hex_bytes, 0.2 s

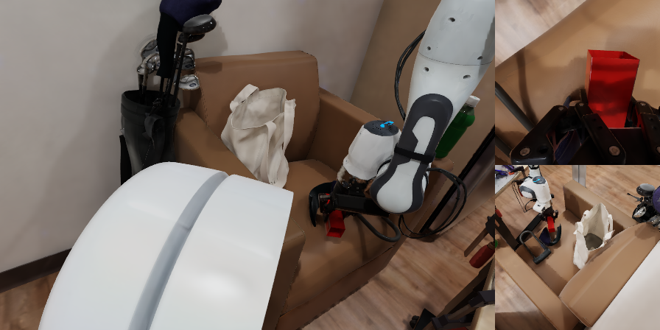R 323 624 589, -2 99 11, -100 -2 4, 44. Camera 482, 6 60 80, 100 -9 0

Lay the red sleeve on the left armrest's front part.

800800800800800800823
